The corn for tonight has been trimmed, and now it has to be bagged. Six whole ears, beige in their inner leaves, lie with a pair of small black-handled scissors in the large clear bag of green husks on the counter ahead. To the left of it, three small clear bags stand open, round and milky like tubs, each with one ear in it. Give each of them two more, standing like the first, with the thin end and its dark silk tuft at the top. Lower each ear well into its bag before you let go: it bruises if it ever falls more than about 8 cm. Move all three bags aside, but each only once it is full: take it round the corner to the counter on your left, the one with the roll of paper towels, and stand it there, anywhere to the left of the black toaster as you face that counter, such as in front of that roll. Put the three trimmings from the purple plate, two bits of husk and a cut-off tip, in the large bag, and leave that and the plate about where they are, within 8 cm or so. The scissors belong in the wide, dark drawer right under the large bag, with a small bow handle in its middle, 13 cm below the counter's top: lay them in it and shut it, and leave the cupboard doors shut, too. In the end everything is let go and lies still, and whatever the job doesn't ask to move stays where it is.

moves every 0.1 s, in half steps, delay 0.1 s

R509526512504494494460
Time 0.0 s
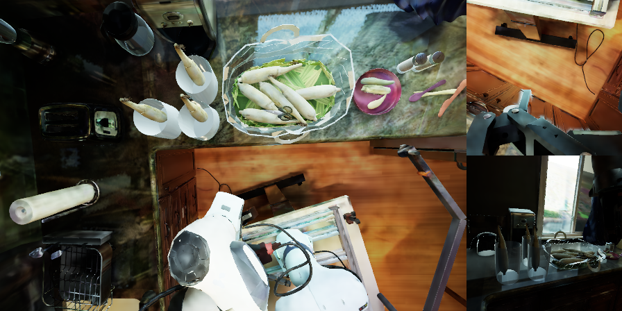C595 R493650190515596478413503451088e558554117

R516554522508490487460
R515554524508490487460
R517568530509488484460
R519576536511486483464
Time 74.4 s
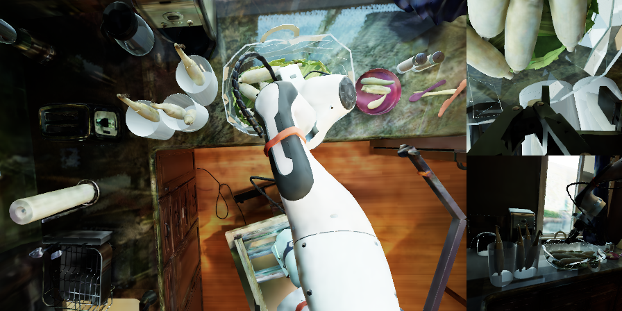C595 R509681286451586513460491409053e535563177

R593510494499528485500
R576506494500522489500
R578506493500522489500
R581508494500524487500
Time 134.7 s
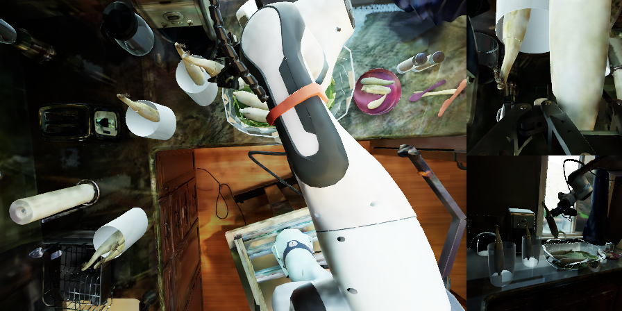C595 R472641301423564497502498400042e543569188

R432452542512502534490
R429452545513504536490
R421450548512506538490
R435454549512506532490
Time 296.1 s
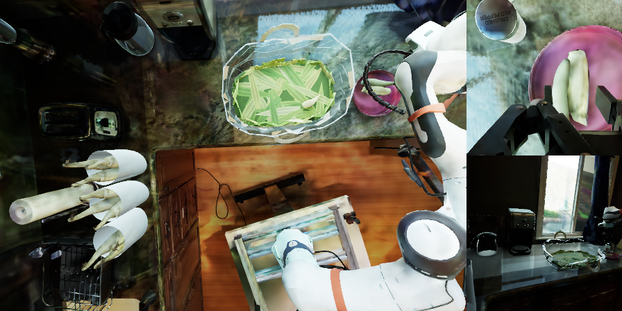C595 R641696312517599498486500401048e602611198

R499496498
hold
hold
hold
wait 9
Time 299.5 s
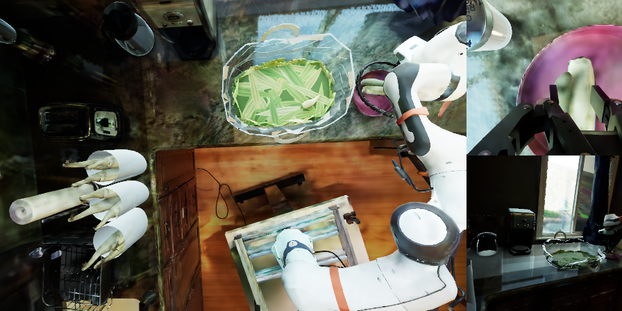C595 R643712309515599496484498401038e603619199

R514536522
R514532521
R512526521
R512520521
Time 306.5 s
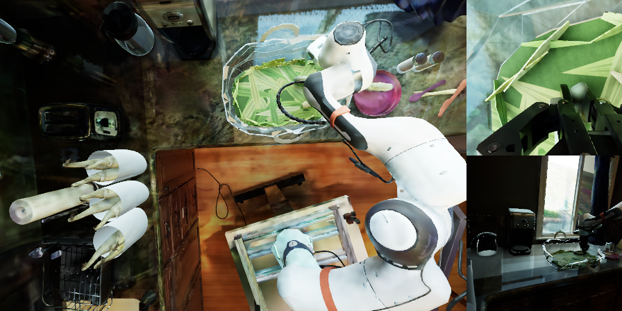C595 R576715315515599497485499401015e585606207

R502486493
R502486493
R502486493
R502486493
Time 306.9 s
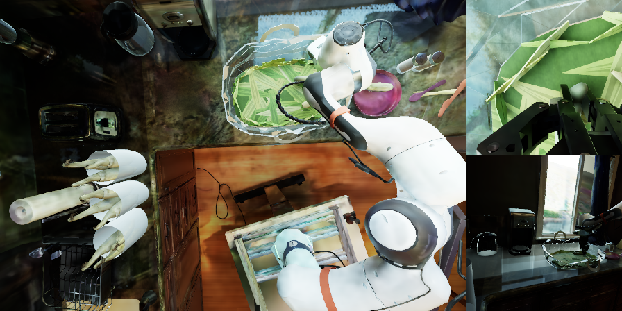C595 R576715315515599497484500401015e585606207

R503488490
R503490490
R503494490
R504498492
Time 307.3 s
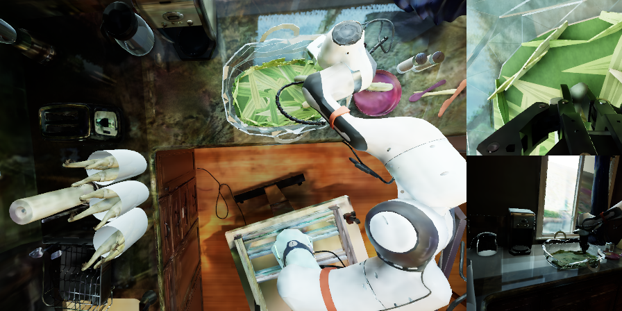C595 R575714315516599498483500401015e585605207

R504500494
R503502497
hold
hold
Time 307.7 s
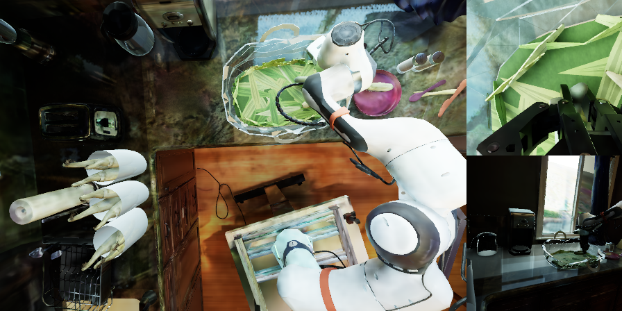C595 R576714314517599497484500401015e585604207

hold
hold
hold
hold
R498500501500500500540
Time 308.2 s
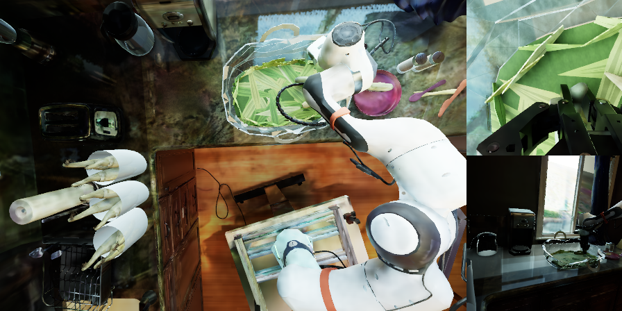C595 R576714314517599497483500401015e585604206

R498500501500500500540
R498500501500500500539
R498500501500500500530
R498500501500500500520
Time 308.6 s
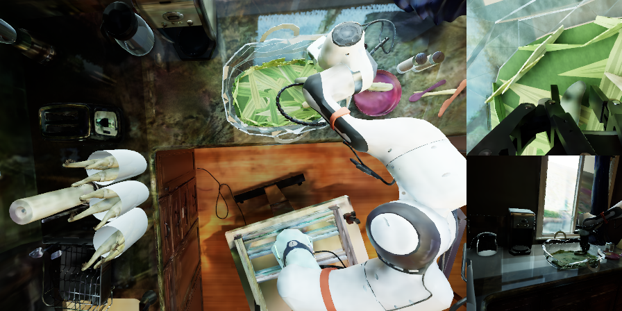C595 R576714314517599497483500401040e585604206

R498500501500500500511
hold
hold
hold
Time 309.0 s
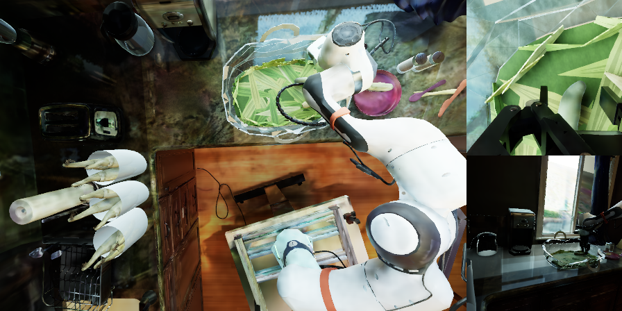C595 R576714314517599497483500401056e585604206

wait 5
R498470501499498503500
R498440501499496504500
R510402498500494506500
R523372492498490507500
R557374481495488510500
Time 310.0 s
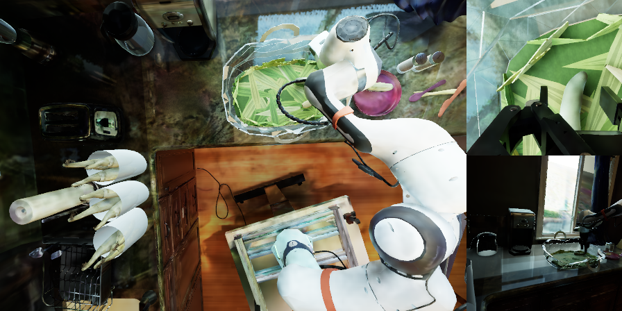C595 R575706316515599500484502401056e585601205

R586386473495486510500
R601428468495488510500
R603464467495488510500
R593490469493490511500e529490475
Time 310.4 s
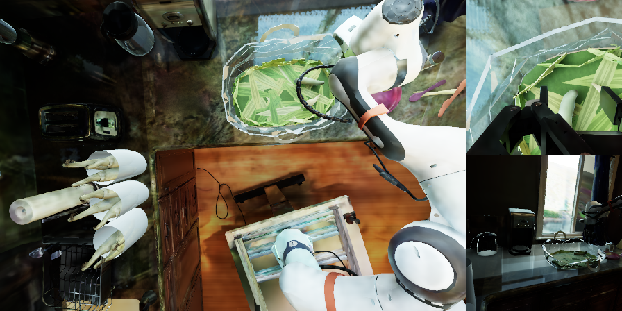C595 R588690315512599501489503401056e589594199

R584504474493490511500e524500483
R584504480495490510500
R587500488498490507500
R592502495501490508500
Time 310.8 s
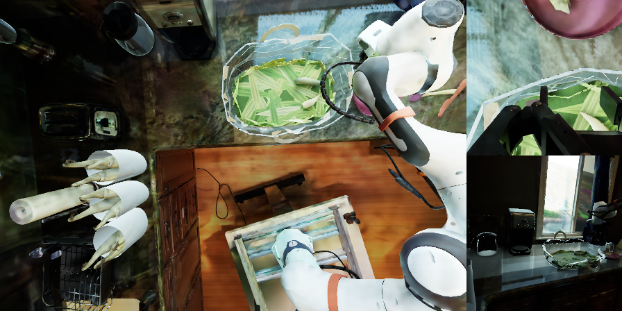C595 R600690311508600499492500400056e594594196

R595506498501490508500
R592512501500490511500
R591520503500492513500
R589526506500492513500
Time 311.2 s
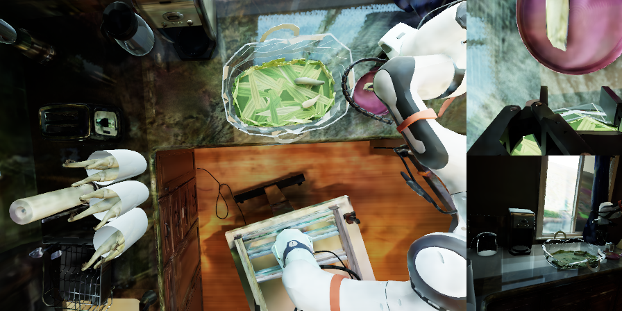C595 R616690309508600500496500400056e598595193

R584528504500492513500
R562524505498494513500
R551524505498494511500
R543522506498494511500
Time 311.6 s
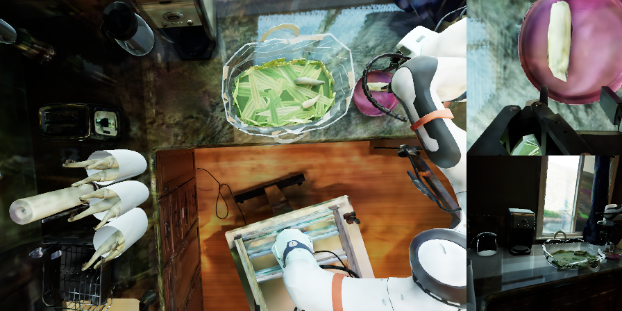C595 R628693308505600501498501400056e601600193

R538520505497494510500
R536518504497494510500
R531518504497496510500
R525516504498496507500
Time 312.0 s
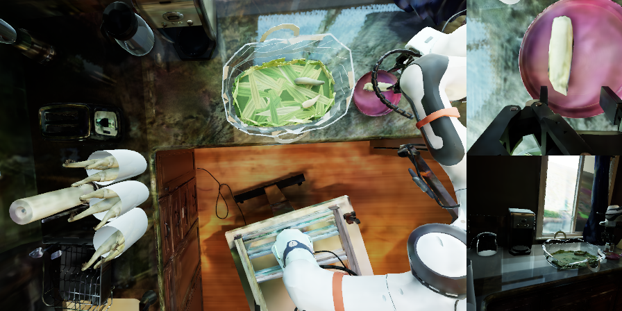C595 R634695309503600501500501400056e603604194

R522516503498496507500
R520516503498496507500
R522514503496496508500
R520514501496496508500
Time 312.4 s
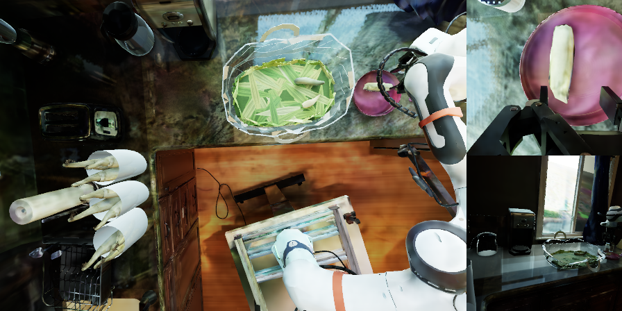C595 R637696309502600501500501400056e604606194

R514512503496496508500
R508512504498496505500
R503510503498496505500
R501510502498498505500
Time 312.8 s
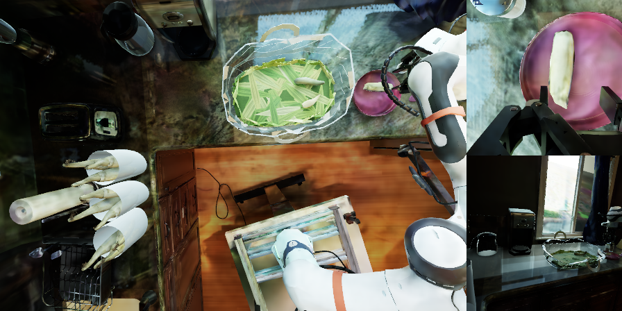C595 R639696309502600501501501400056e604608195

R503508501498498505500
R503508501498498505500
R504508501
R503506501
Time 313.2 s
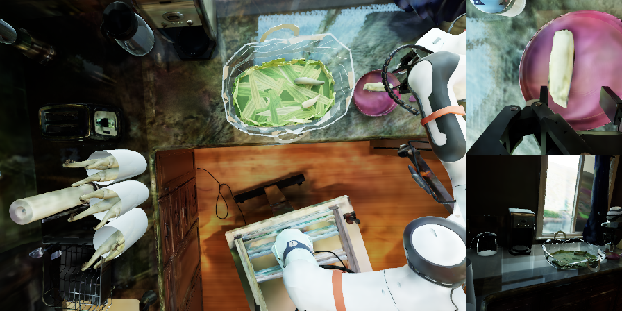C595 R638697309500600501501501400056e604608195

hold
hold
hold
hold
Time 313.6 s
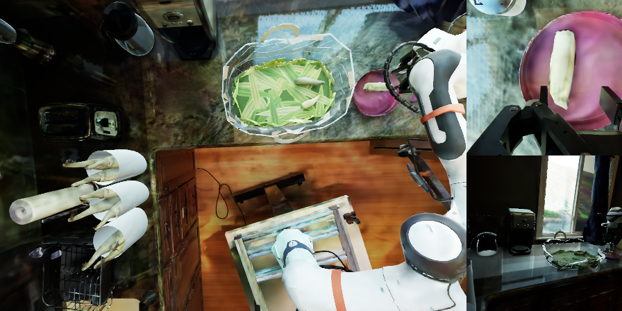C595 R639698309499600500502500400056e603610196

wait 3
R499516498
R499534498
R500558500500502500500
R499576503
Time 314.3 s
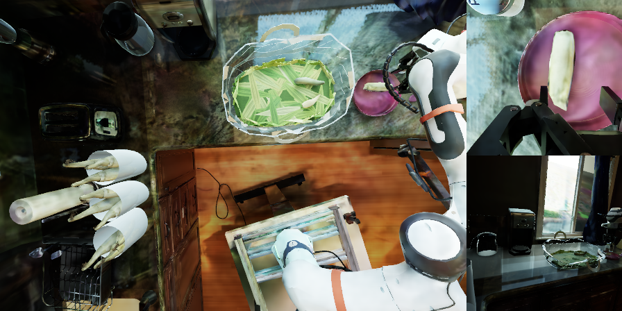C595 R639700309499600499502499400056e603611197

R501560508
R503558514506504498500
R506550517505506496500
R509548518507506495500
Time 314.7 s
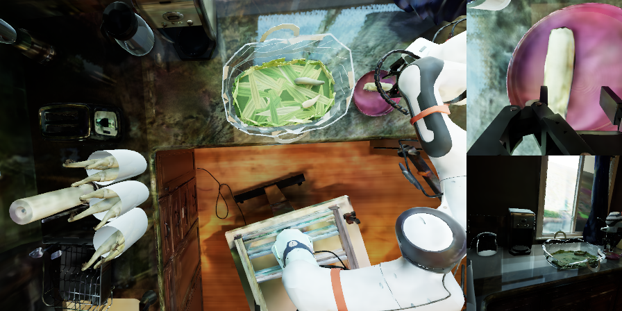C595 R638708307497600497502497400056e604614197

R509536518506506494500
R509532518506506494500
R510528516506506494500
R510526516506506494500
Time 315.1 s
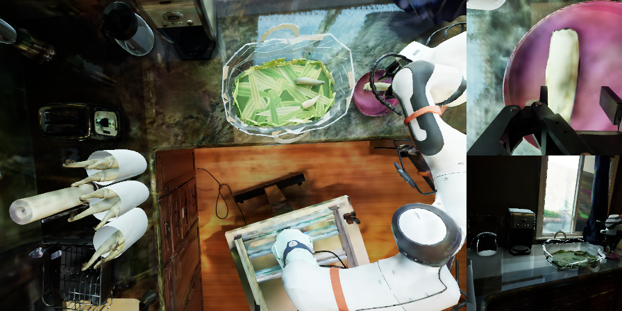C595 R638714307497600497501497400056e604617198

R510526516506504494500
R508526516504504494500
R508526516504504494500
R509526518506506494500
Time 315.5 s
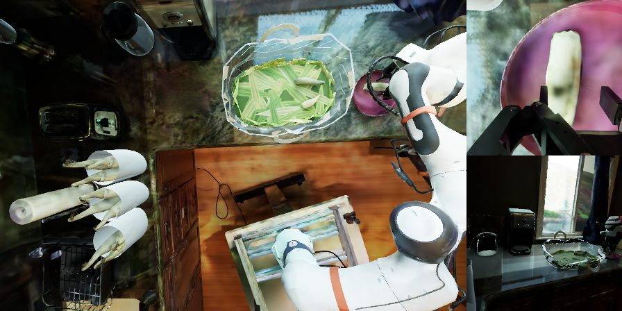C595 R638717307497600497500497400056e604619199

R508522516506504494500
R510516516506504494500
R510510516506504494500
R510506516506504494500
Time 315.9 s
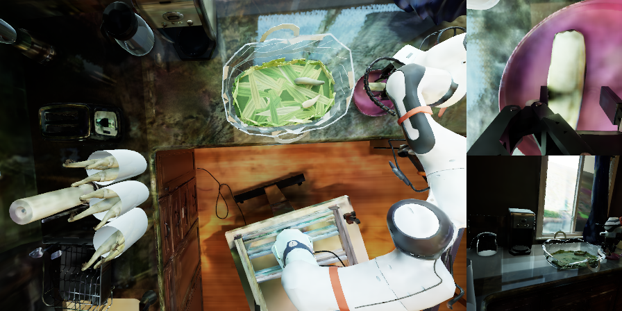C595 R637720308497600497500497400056e603621199

R510506516506504494500
R509506514504504494500
R506506511505504496500
R503504508
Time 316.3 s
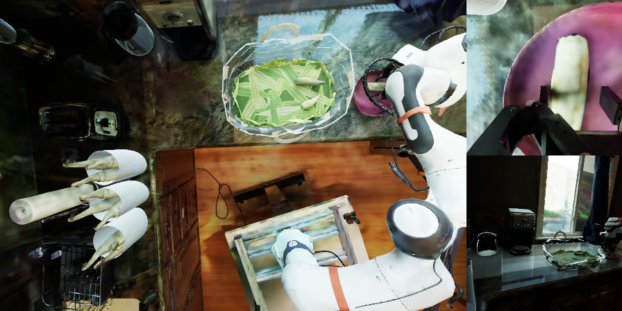C595 R638720309499600499499499400056e603621199

R501502504
hold
hold
hold
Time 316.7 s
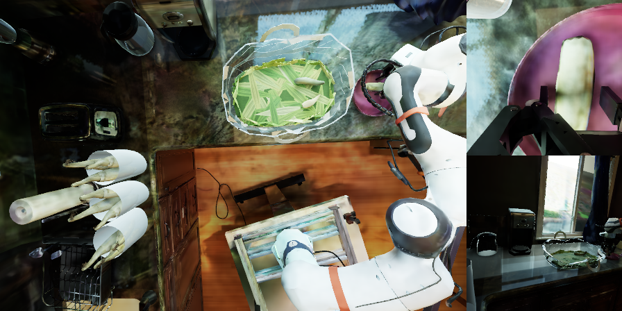C595 R639721310500600500498500400056e603622200

R499498498498500501460
R499498498498500501460
R499498498498500501460
R499500496498500501460
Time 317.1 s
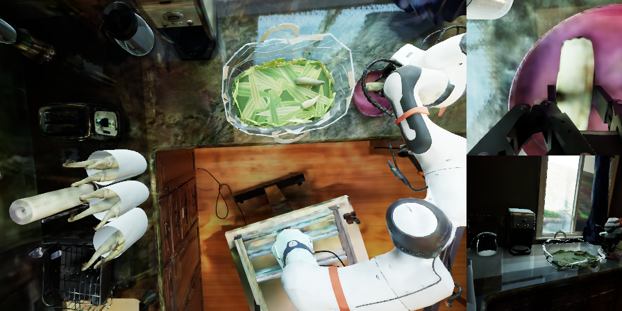C595 R639720310500600501497501400039e603622200

R496502495498500501464
R496502495498500501464
R496502495498500501464
R496502495
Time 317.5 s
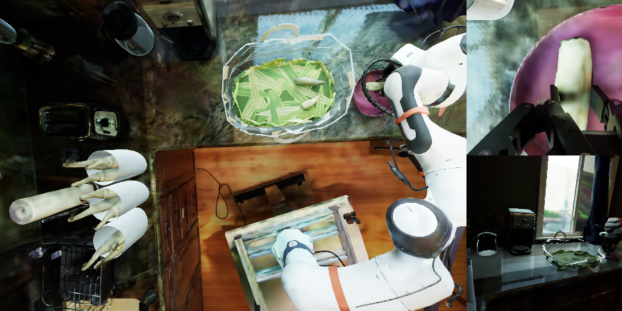C595 R639720310500600501497501400037e603622200

R496502495
R496502495
R496502495
R496470495
R496438495
R494392496
R495354498
R474340492
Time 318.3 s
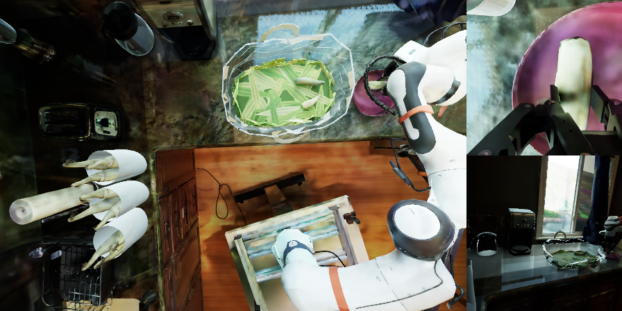C595 R638714310500600500497500400037e603619199

R448342485
R424382479
R409418473
R406448470
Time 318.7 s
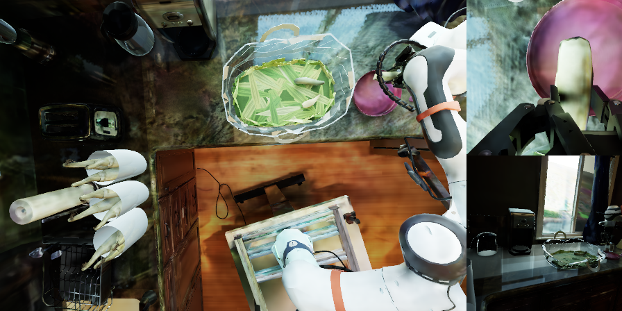C595 R631694312500600501497501400037e601607197

R404470469
R405480473e481424471
R406484476e477428472
R436484483
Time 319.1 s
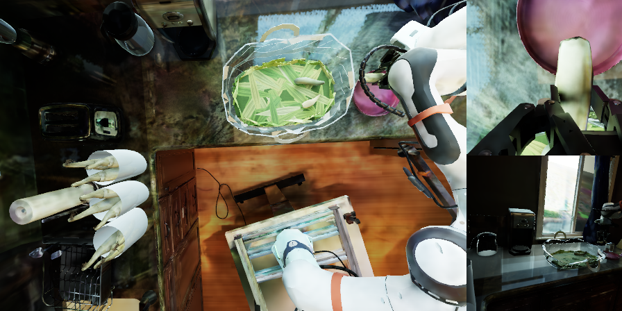C595 R616690309499600498498498400037e599599194

R441484483
R436484487506500498490
R424484489506500498490
R440484494506500498490
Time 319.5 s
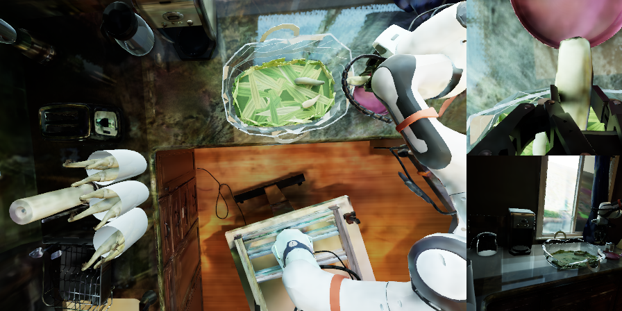C595 R605691307499600497498497400037e597594193

R434480494508500499490
R427480497508502499490
R415480495508502499490
R435480496506502500490
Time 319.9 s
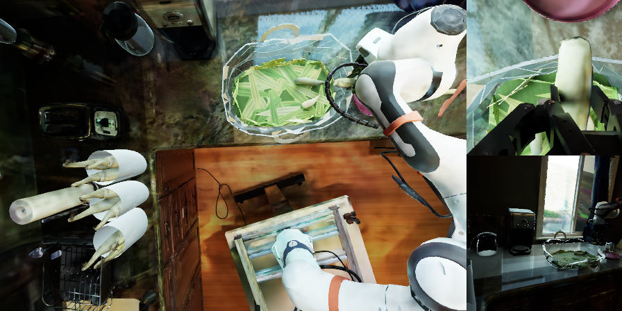C595 R595691306499600497498497400037e595591192

R431480497506500500490
R427480497506500500490
R414482497508500499490e459458493
R434482500508500499490e464462494
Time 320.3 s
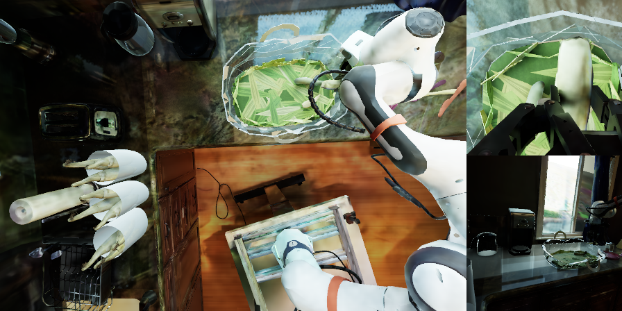C595 R582691304499600497498497400037e592588193

R432486499508502499490
R434490499508502497490
R425494497508502497490
R423514498506502498490
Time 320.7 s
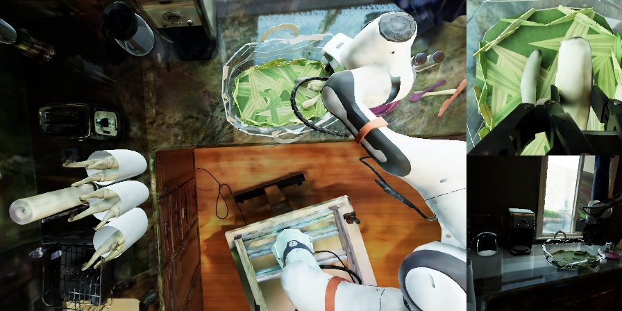C595 R570691303499600497498497400037e588586193

R425528499508502497490
R437538503508500499490
R458556507508500499490
R474566511508500499490
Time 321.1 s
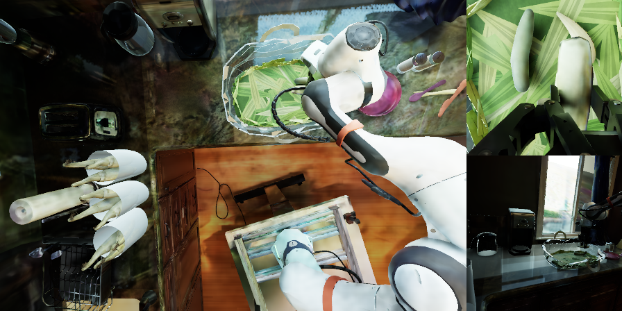C595 R558697301499600496498496400037e585586196

R485570516508500499490
R490554519509500501490e490520520
R493546522509500501490
R496536523509500501490
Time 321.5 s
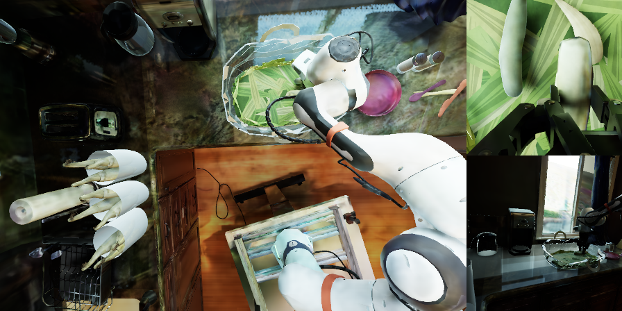C595 R555706300500600496498496400037e584589198

R497530522508500499490
R498526524508500499490
R498522524511500500490
R499520526511500500490
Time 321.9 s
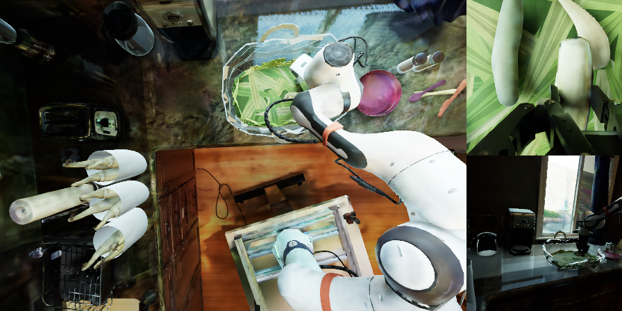C595 R555713299500600496498496400037e583591200

R499518526509500501490
R498516524509500501490
R499514526509500501490
R499512526509500501490
